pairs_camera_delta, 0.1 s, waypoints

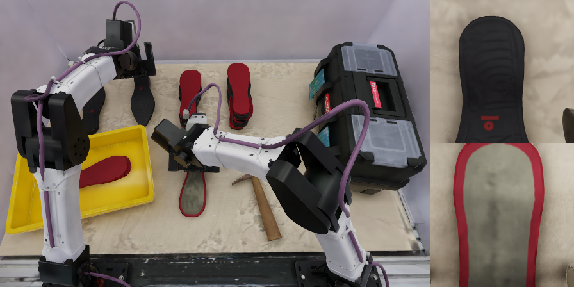R -58 66 736, 2 3 100, 100 2 -2, 89. L -268 -243 823, -12 -31 94, 99 -14 8, 89. Camera 694, 0 -49 -87

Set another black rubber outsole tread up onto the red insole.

R: position x=+0 y=-10 z=-17 rotation rx=+0.2 ry=-0.2 rz=+0.7 grip=+1 | L: position x=+0 y=+15 z=+26 rotation rx=+0.0 ry=+0.1 rz=+0.7 grip=+1
